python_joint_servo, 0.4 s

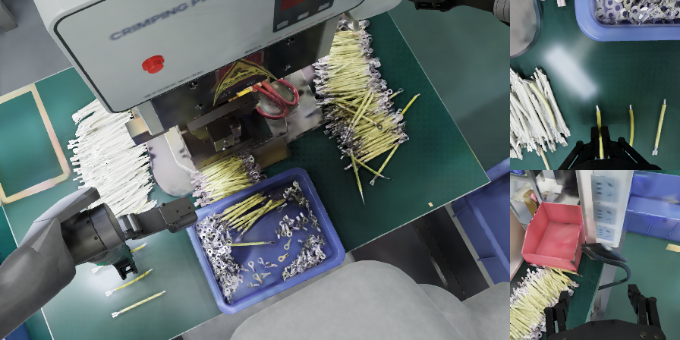R joints -2 32 31 -96 -2 40 63, 474 -431 144, 77 32 -56, 38 -93 0, 72. L joints -105 44 136 -117 -53 50 -25, 309 193 21, 0 -1 -100, -100 0 0, 3. Camera 129 47 1061, 20 -10 -98, -45 -90 0
right.servo_j([-0.040, 0.557, 0.550, -1.670, -0.040, 0.704, 1.095])
right.gripper.move(0.072)
left.servo_j([-1.833, 0.769, 2.368, -2.035, -0.933, 0.869, -0.428])
left.gripper.move(0.003)

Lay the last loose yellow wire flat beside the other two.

left.servo_j([-1.757, 0.797, 2.320, -2.020, -0.857, 0.889, -0.457])
left.gripper.move(0.000)
